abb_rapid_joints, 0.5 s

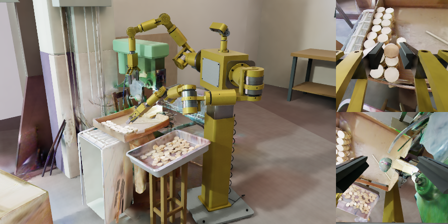R joints 53 74 69 69 -3 72 34, 441 -453 905, -1 -2 -100, -69 -72 2, 91. L joints 2 91 26 -67 -59 30 -53, 547 -143 724, 40 -60 -69, -84 -54 -2, 32. Camera 926 1687 1468, -31 -89 -34, -94 33 0
T_ROB_R: MoveAbsJ [53.2,73.6,69.3,68.7,-2.6,71.9,34.4], vmax, fine, tool0;
T_ROB_R: g_MoveTo 91.0;
T_ROB_L: MoveAbsJ [2.0,91.4,25.6,-66.9,-58.6,29.6,-52.5], vmax, fine, tool0;
T_ROB_L: g_MoveTo 32.5;

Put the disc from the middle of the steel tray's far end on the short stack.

T_ROB_R: MoveAbsJ [53.4,73.4,69.2,68.9,-2.8,71.9,34.2], vmax, fine, tool0;
T_ROB_L: MoveAbsJ [0.3,105.0,37.3,-49.1,-68.6,19.5,-52.2], vmax, fine, tool0;
T_ROB_L: g_MoveTo 18.0;
